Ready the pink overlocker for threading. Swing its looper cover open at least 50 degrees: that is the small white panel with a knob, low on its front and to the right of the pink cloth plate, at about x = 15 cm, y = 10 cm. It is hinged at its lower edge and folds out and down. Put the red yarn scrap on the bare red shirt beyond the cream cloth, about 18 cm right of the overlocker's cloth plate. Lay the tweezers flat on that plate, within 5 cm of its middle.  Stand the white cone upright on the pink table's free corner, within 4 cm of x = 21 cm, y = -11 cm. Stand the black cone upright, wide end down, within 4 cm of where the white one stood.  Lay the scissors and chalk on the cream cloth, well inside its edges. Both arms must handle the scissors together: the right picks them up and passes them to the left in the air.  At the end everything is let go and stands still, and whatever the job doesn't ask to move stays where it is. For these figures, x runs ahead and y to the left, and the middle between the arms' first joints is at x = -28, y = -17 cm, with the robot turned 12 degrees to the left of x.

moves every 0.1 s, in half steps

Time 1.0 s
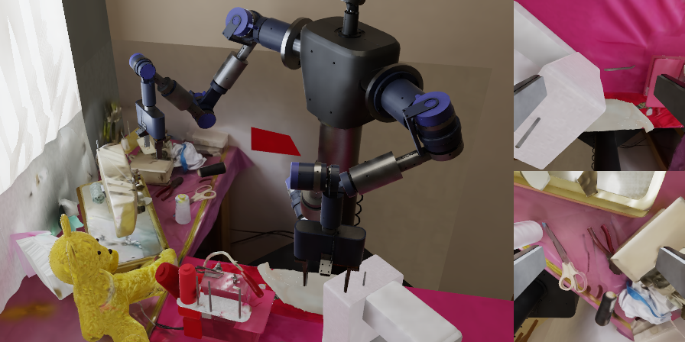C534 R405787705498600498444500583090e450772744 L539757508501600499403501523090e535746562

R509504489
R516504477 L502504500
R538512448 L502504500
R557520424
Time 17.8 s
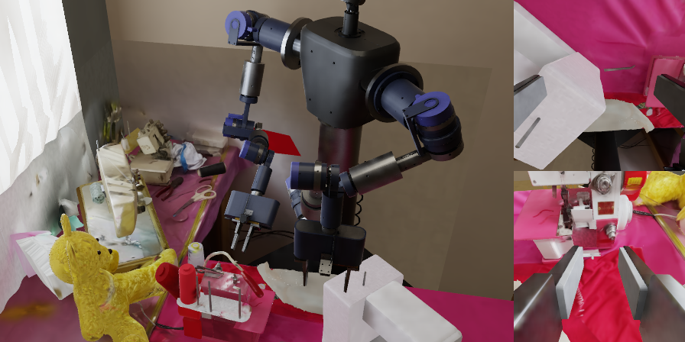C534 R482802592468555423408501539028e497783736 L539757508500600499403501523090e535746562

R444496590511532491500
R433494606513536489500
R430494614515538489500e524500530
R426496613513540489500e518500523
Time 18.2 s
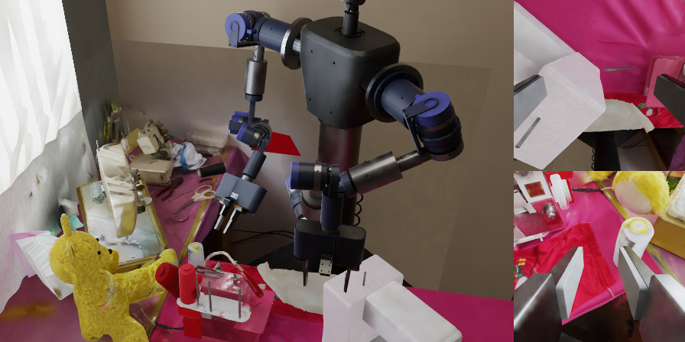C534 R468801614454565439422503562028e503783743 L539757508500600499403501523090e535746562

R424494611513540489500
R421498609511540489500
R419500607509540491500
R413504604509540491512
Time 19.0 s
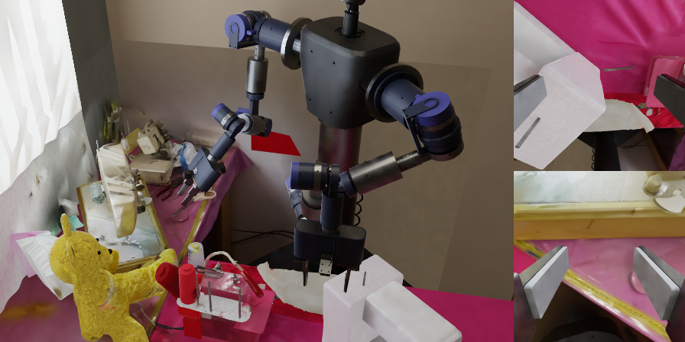C534 R431803657440578481472501596056e503783745 L539757508500600499403501523090e535746562

R398514585502542496512
R407514570502536498513
R418514559502530498509
R445508538500522498506
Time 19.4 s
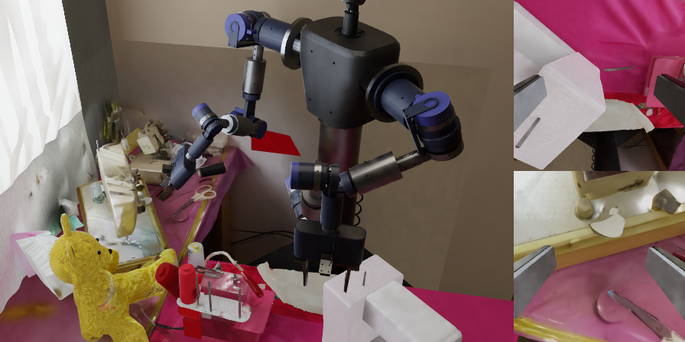C534 R413806671439579498496500600074e498783742 L539757508500600499403501523090e535746562

R466506524500514498500
R485504511
R496500504
hold
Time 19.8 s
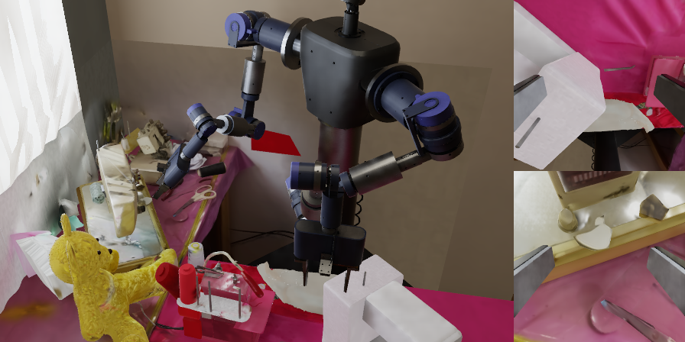C534 R410807673439579501501500600076e496782741 L539757508500600499403501523090e535746562

hold
R482506499499500508469
R464512500499500514469
R456518503501500518460
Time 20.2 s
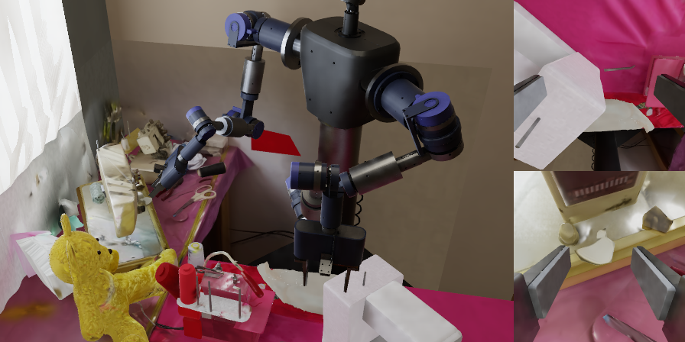C534 R406807673435576500501501600049e495783742 L539757508500600499403501523090e535746562

R452520503501500518460
R466522502501500512475
R478522501502500504492
R490512499
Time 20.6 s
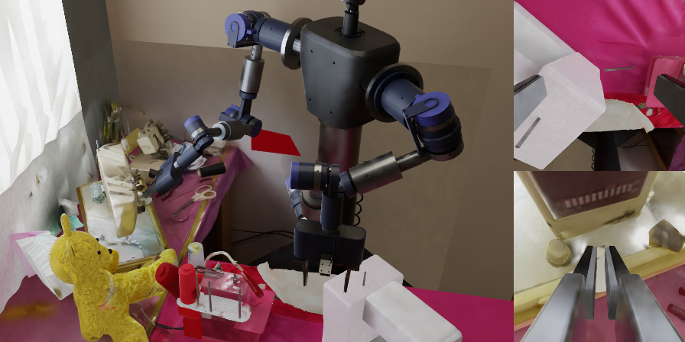C534 R399812673429570501501500600006e493783746 L539757508500600499403501523090e535746562

hold
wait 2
R500502500
R500504500
hold
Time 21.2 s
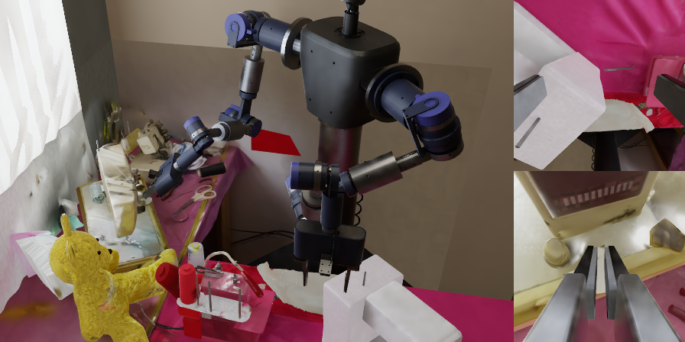C534 R398813673429570501501500600006e493783746 L539757508500600499403501523090e535746562

R500504500
R500504500
R500504500
R500506500
R500506500
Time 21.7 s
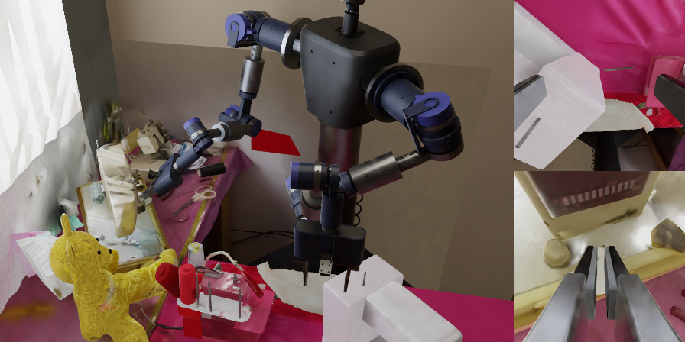C534 R398813673428570501501500600006e493783746 L539757508500600499403501523090e535746562

R500504502
R500504502
R500500500
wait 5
R499502508
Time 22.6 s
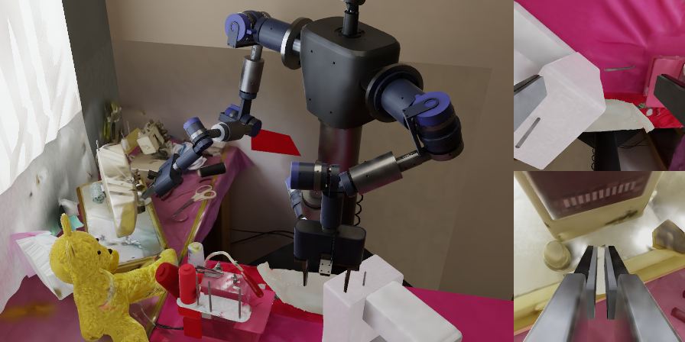C534 R398813673428570501501500600006e493783747 L539757508500600499403501523090e535746562

R497502512
R497502512
R499500510
R499500512
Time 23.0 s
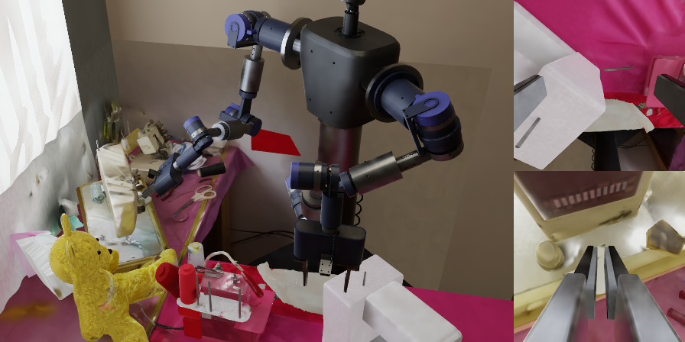C534 R398813675428570500501501600006e493783749 L539757508500600499403501523090e535746562

R497502512
R497502510
R499502508
R499502508
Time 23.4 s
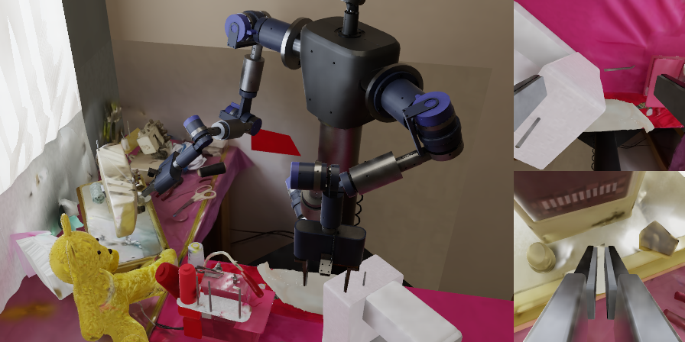C534 R397813677428570500501501600005e493783750 L539757508500600499403501523090e535746562

R499500508
R500502506
R500502504
R500500506
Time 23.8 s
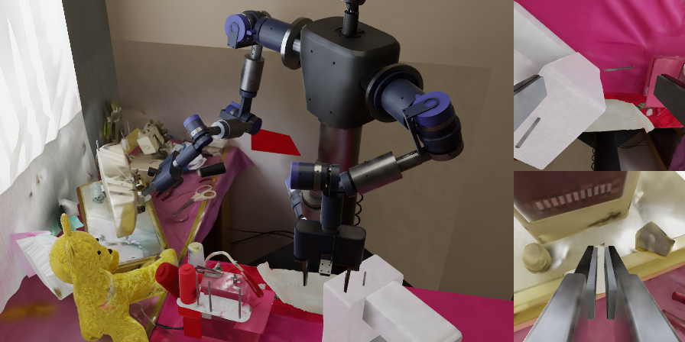C534 R397813678428570500501501600005e493783751 L539757508500600499403501523090e535746562

R500500506
R500502506
R500502506
R500502506
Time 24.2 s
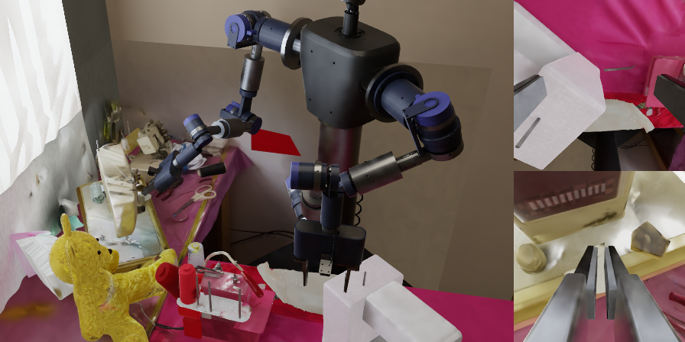C534 R397813679428570500501501600005e493783752 L539757508500600499403501523090e535746562

R500500506
R498500506
R500502506
R500502506
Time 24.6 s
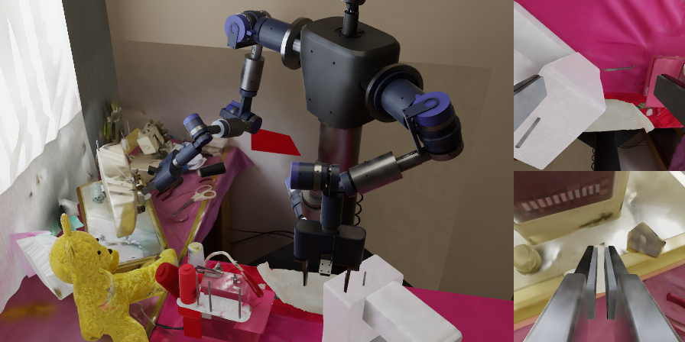C534 R397813680428570500501501600005e493783753 L539757508500600499403501523090e535746562

R500500504
hold
hold
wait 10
R502486498500496500500
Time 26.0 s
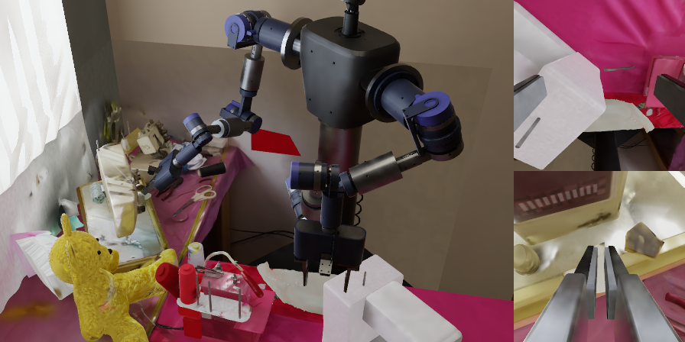C534 R397813680428570500501501600005e493783753 L539757508500600499403501523090e535746562

R502474494500494498500
R511472483500476494530
R520474469501460490530
R520478469501460490532
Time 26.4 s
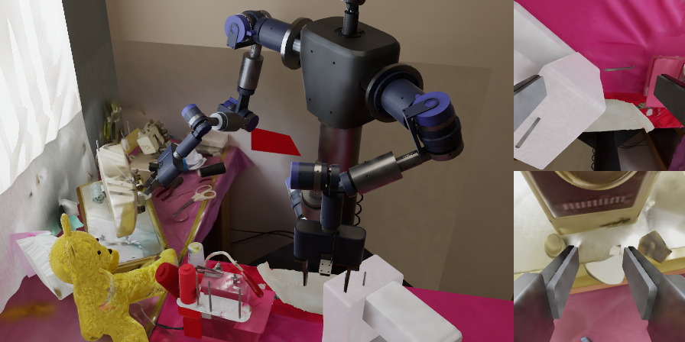C534 R400809677433573489483500599035e490783757 L539757508500600499403501523090e535746562

R518484473501464490519
R513488483500474494512
R507492490500484496506
R502496496500492498500
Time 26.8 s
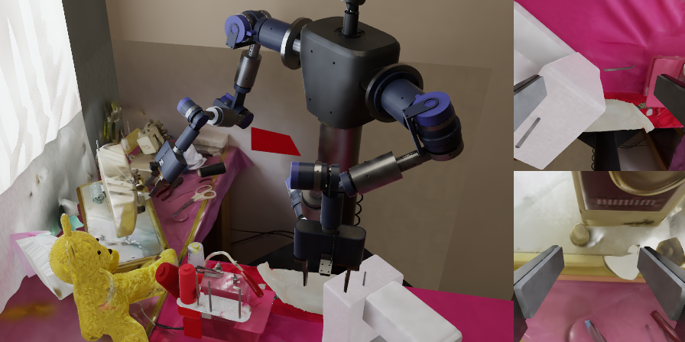C534 R403807673440577476464500593060e485782762 L539757508500600499403501523090e535746562

hold
hold
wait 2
R491512509502508494500
R483522521505516488500
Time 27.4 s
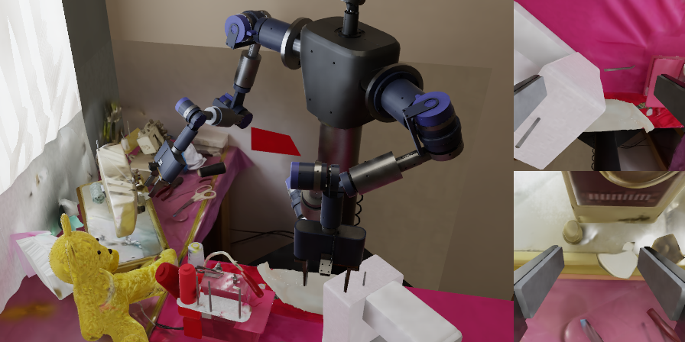C534 R401808675442579480466500594060e484782761 L539757508500600499403501523090e535746562

R476526522505518486500
R476530522503518484500
R483526515503512490500
R489522507
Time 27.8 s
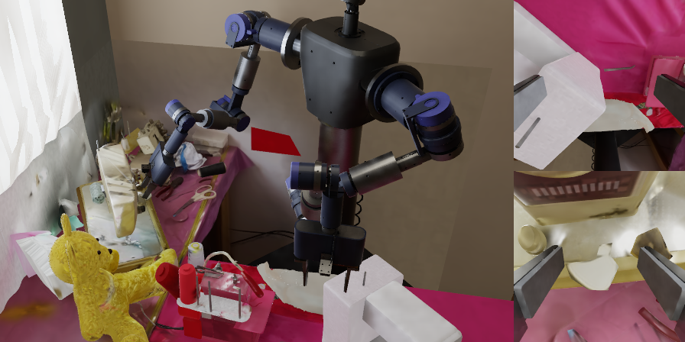C534 R397814679447584488477499597060e481782756 L539757508500600499403501523090e535746562

R496512502
R498504500
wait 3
R502502500
R500504500
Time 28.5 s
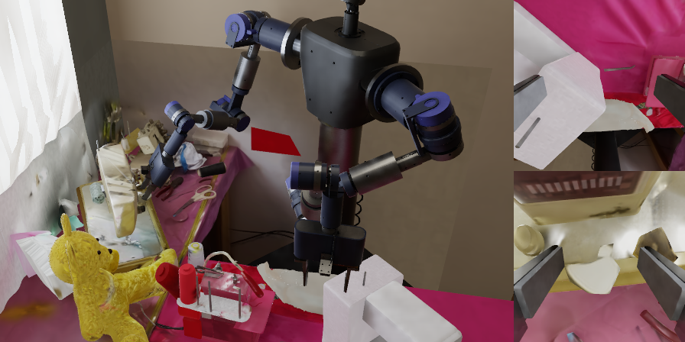C534 R396815679447584488477499597060e481782756 L539757508500600499403501523090e535746562

R500504500
R500504500
R500504500
R500504500
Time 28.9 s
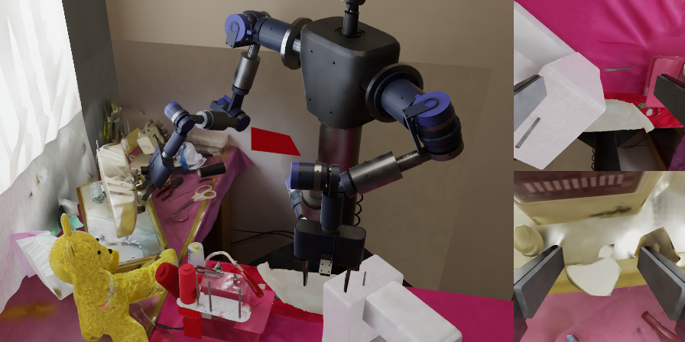C534 R396815679447584488477499597060e481782757 L539757508500600499403501523090e535746562

R500504500
R502506500
R502506500
R500500500
